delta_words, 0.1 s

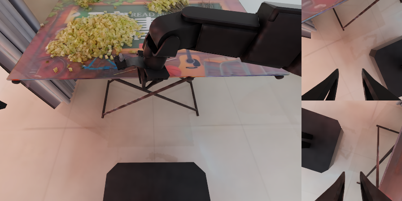R -24 350 262, -33 94 -11, -33 -1 94, 25. L -472 354 196, 15 93 34, 92 0 -40, 40. Base. Camera 441, -1 87 50, 100 1 0

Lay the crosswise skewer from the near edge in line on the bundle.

R right 0 open 1 L tipaway 0 open 1 B510498500
